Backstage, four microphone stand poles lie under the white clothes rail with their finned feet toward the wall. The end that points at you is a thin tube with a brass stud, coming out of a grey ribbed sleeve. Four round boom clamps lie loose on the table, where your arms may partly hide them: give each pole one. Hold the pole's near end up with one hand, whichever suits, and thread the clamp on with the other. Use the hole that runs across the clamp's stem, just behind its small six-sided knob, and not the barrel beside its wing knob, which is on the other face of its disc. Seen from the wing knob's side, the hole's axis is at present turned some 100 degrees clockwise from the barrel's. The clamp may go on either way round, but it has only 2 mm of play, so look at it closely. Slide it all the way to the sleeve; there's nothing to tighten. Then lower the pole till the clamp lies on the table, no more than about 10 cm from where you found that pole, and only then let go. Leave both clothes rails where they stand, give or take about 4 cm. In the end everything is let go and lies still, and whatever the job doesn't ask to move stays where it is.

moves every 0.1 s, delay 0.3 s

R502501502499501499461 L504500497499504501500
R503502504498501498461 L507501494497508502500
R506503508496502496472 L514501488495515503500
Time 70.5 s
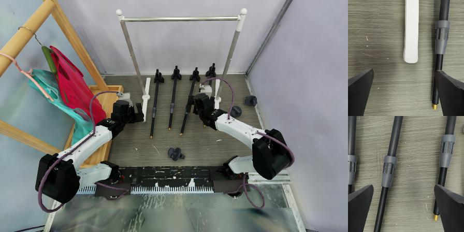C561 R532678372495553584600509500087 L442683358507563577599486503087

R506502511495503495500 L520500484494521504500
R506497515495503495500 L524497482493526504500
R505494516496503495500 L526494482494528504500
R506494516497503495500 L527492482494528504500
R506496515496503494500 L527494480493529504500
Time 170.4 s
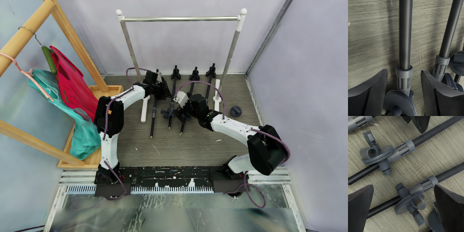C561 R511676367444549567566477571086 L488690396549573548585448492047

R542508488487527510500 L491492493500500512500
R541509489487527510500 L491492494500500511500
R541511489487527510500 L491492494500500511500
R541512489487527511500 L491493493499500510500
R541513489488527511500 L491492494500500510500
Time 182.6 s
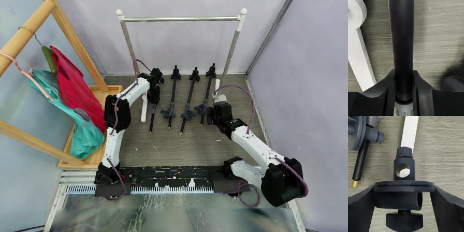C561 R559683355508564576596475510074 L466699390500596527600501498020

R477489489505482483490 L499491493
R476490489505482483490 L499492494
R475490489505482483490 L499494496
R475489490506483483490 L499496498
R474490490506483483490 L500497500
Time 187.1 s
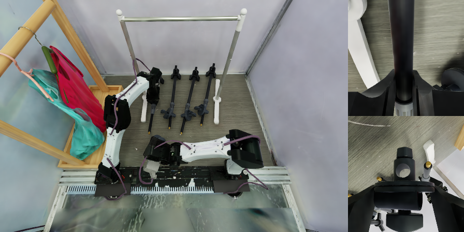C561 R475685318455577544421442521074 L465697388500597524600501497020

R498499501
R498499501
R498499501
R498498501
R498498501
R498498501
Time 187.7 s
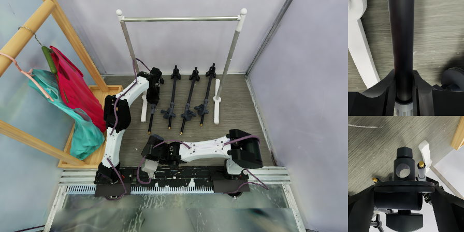C561 R474684318454577544422441521074 L465697387500597524600501497020

R499498501
hold
hold
hold
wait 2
R497500501
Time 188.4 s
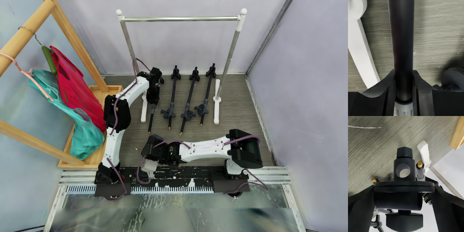C561 R473684318453576544423440521074 L465697387500597524600501497020

R493500501
R486501503
R482502505501501499490
R487503504
R490504507
R494503509
R494502511
R495502507
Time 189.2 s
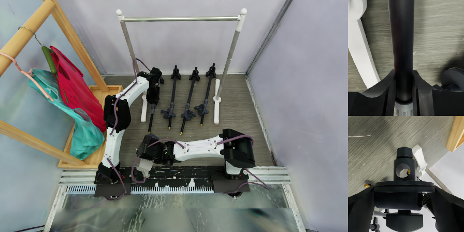C561 R467684319452576545423440521074 L465697387500597524600501497020

R498502507
R500502507
R500502508
R499502509
R499503508
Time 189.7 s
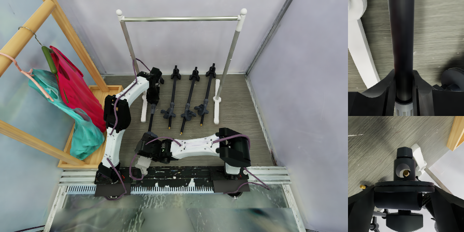C561 R466684323454576546423440521074 L465697387500597524600501497020

R498503505
R498502501
R498502499
R498502499
R498502499
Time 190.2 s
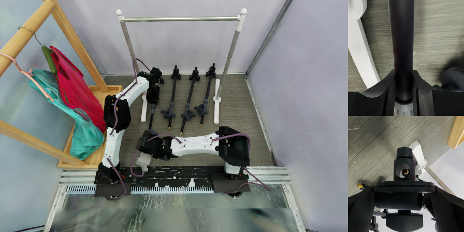C561 R466684326454576546423440521074 L465697387500597524600501497020

R499501499
R499501500
hold
hold
hold
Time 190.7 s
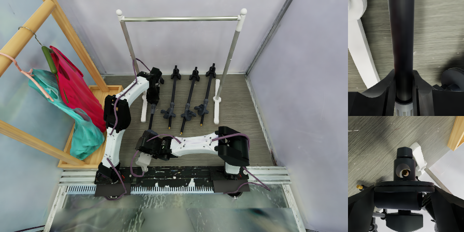C561 R466685325454576545422440521074 L465697387500597524600501497020

hold
R500502501
R500504502
R500504504
R501503506
R502502505
R502502504
R501502501
R501502500
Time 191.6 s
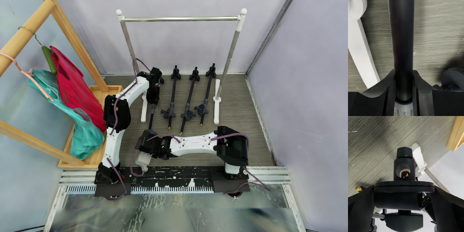C561 R465685327453576545423440521074 L465697387500597524600501497020

R502502500
R502502500
R502502502
R502502503
R502502505
R502503505
R502503507
R501503507
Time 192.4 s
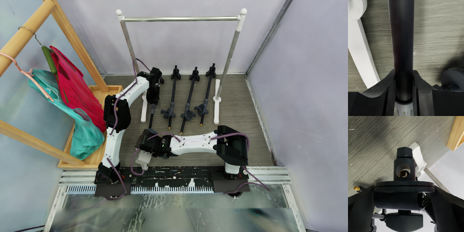C561 R465685328453576545423440521074 L465697387500597524600501497020

R501503506
R501503506
R501502506
R501501505
R500501503
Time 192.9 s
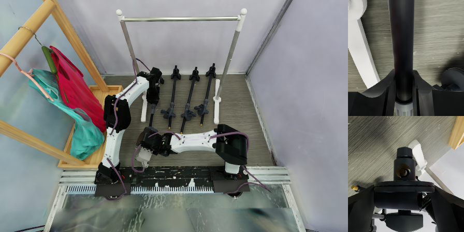C561 R465686331454576546423440521074 L465697387500597524600501497020

hold
hold
hold
R501501506
R501501511
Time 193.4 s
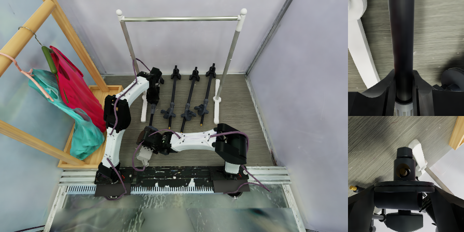C561 R465686332454576545422440521074 L465697387500597524600501497020

R501501520
R501501526
R500501530
R499499529
R498499528
R498499528
R498499528
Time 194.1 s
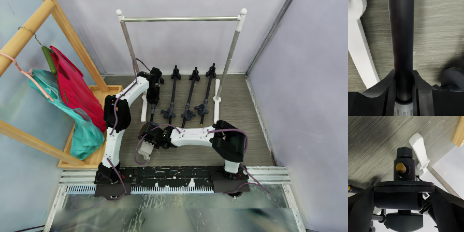C561 R467687341455577546423441522074 L465697387500597524600500497020

R498499528
R498499528
R498499528
R497499524
R497499520
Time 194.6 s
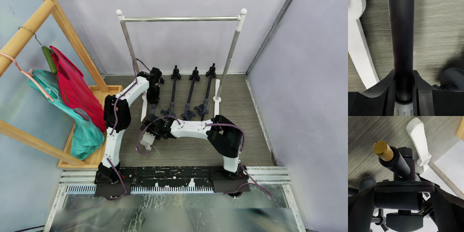C561 R467688355455577546423441523074 L465697387501597524600500497020

R497503512502499500490 L500503500502500500490
R497508506503499500490 L500506500503500500490
R497515504506499500490 L500510501505500500490
R499520505509500500490 L501513502507500500490
R501516506509501500490 L502510502506499499490
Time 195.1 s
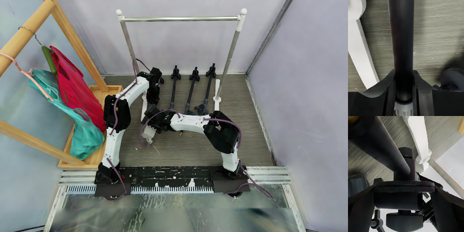C561 R467689361454577545422441522074 L465698387501597525600500497020

R502516506510502500490 L503510503506499499490
R504513508510504500490 L503508504506498499490
R505512508511504500490 L504507504507498499490
R506509508509504500490 L503505504506498499490
R506507508509504500490 L504503504505498499490
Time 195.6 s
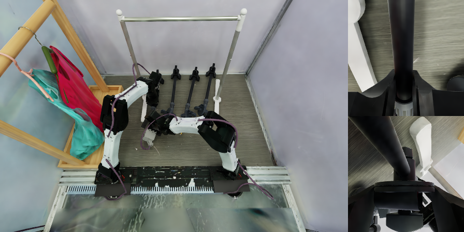C561 R465696360452575546422440516074 L464703387501596530600501495020

R506506508508504500490 L504502503505498500490
R506506507508504500490 L504503503505498500490
R507507507508504499490 L504503502505498499490
R508510505508504498490 L505505502505498499490
R508511505507504498490 L505505501504498499490
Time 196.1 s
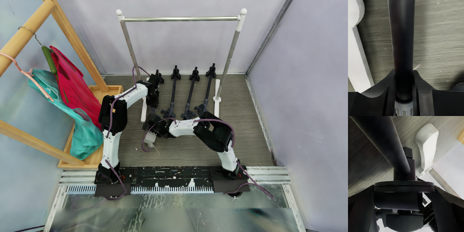C561 R465700361451571551423438512074 L463705388501594535600500495020

R510511505506504497490 L506505501503498499490
R511511505504504497490 L507505500
R511511504503504496490 L507505499
R511511503503503496490 L507505498
R511511502502503496490 L507505497
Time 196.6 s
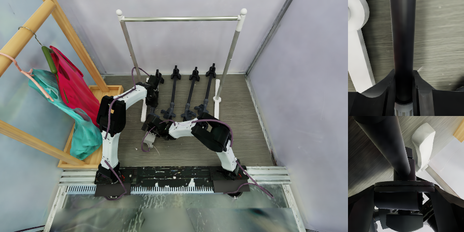C561 R464700361450567554424436510074 L463705389501592539600501495020

R512511502502503496490 L507505497
R512511502502503496490 L507505497
R511511502502503496490 L507505497
R511510502501503496490 L506505497
R510511501501503495490 L505505498
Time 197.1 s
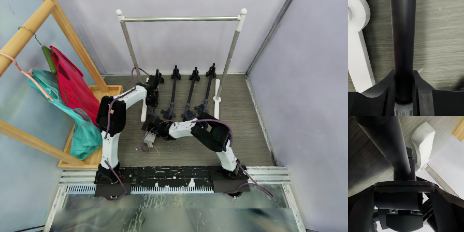C561 R464700362450567555424435509074 L463705389501592540600501495020

R510511501501503496490 L505505497
R509511500500502496490 L504505497
R509511501500502496490 L504505497
R508511500500502496490 L504505497
R508511499500502496490 L504505497
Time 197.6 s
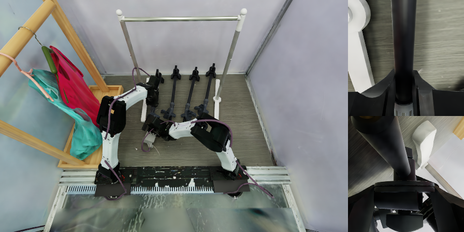C561 R464700362451566557424436509074 L463705389499591541600502496020

R504506499500501498514 L502500498498500499490
R501502500499500500513 L500496498499500500490
R501502500499500500513 L500496498499500500529
R501502499 L497497499499502500529
R500502498 L495497500499503501527
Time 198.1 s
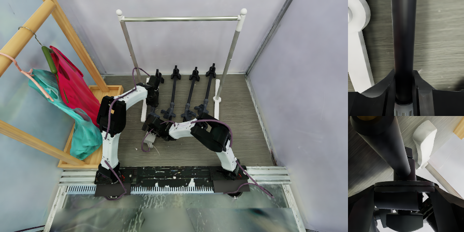C561 R465700362451566557424435509085 L464705389500591541600501498020

R500502497 L490497502499503503500
R500502497 L486497503500503504500
R500502497 L486497503500503504500
R500502497 L487497503500503504500
R506497491 L489492499499503503500
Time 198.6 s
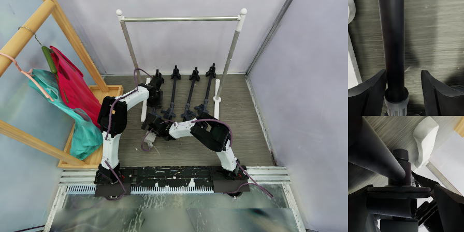C561 R465700363451566558424435509086 L467705388502592540600498498048

R511491486499500498500 L490488496
R520483477499500497500 L492481492499500501500
R526473470499501497500 L496476489
R524469472 L497479489
R520464476 L498473484
R520464480500503498500 L499468478
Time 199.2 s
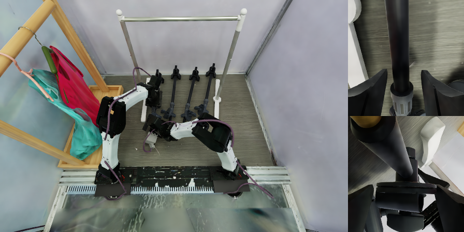C561 R469699359453567557423437509086 L465701387502592540600500496048

R521464481499503496500 L498460473497499501500
R521460480498502496500 L500452470
R517472485498502496500 L501463478
R512483490498502497500 L501479486
R507492494499502498500 L499496492498498502500
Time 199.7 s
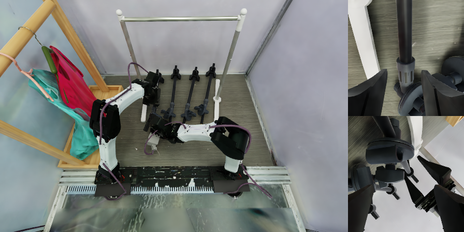C561 R473683353452566558423436508086 L465688381503592540600499496048

R505497495499502498500 L498505495497498503500
R504495495 L499505497498498503500
R503494496 L499505498498498502500
R502493497 L500504500
R501492499 L500504501
